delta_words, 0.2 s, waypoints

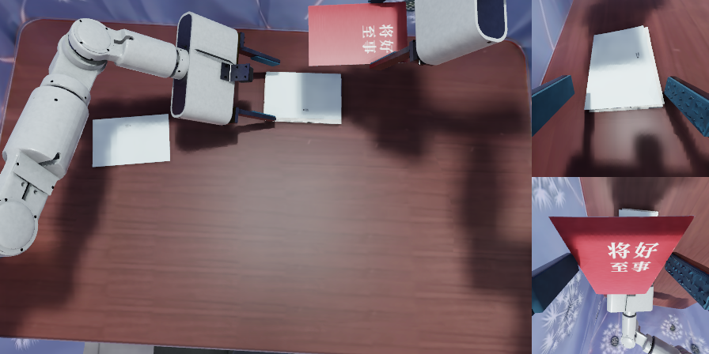R 162 571 348, -42 90 13, 0 14 -99, 90. L 6 743 335, 76 65 6, -7 18 -98, 93. Camera 785, 0 97 23, 100 0 0

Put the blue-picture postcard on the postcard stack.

R right 24 up 27 away 3 tipaway 5 ccw 6 tipright 5 close 5 L left 20 up 14 near 8 tipnear 1 ccw 1 tipleft 7 open 1
